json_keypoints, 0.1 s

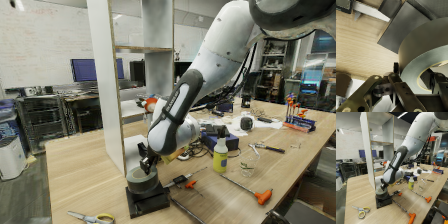R 620 147 106, 29 9 -95, -32 95 -1, 31. Camera 78 430 551, 78 -55 -29, -57 -82 -1
{"arm": {"points": [585.0, 136.4, 220.3, 627.9, 122.8, 106.1, 611.7, 171.7, 105.8]}}

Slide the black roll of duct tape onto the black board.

{"arm": {"points": [564.4, 131.6, 190.9, 617.6, 134.7, 82.9, 611.1, 153.5, 82.1]}}
